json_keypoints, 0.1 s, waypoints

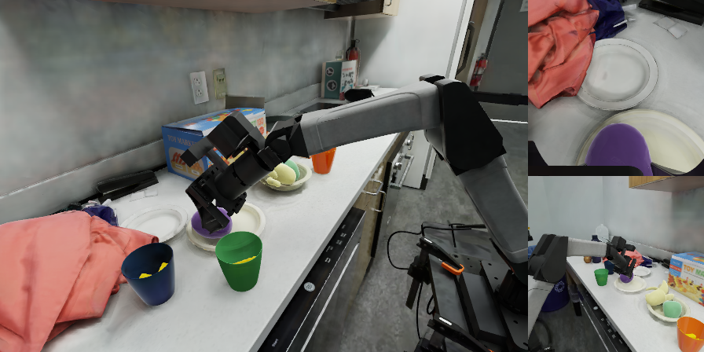R 577 107 37, 75 10 -65, 13 -99 0, 58. Camera 288 473 374, 37 -81 -45, -92 -39 -5
{"arm": {"points": [487.1, 94.8, 115.5, 572.1, 145.4, 37.3, 582.2, 68.0, 37.0]}}

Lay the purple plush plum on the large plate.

{"arm": {"points": [486.8, 94.8, 115.2, 571.2, 153.3, 37.3, 583.2, 60.1, 37.0]}}
